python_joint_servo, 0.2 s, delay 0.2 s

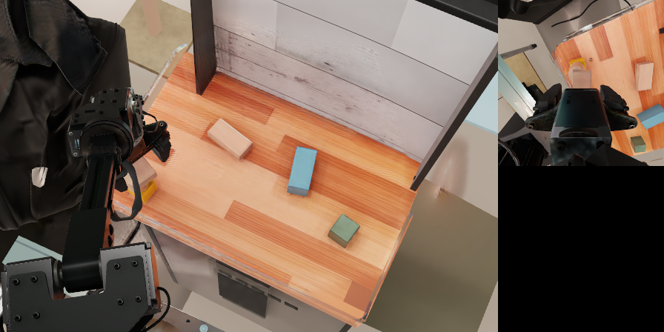R joints 34 -3 39 2 54 -34, 208 125 104, 0 0 -100, 91 -41 0, 56. Camera -17 -130 887, 33 16 -93, 42 -91 0
arm.servo_j([0.594, -0.044, 0.674, 0.030, 0.939, -0.596])
arm.gripper.move(0.056)

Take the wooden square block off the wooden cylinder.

arm.servo_j([0.599, 0.011, 0.699, 0.033, 0.850, -0.595])
arm.gripper.move(0.055)
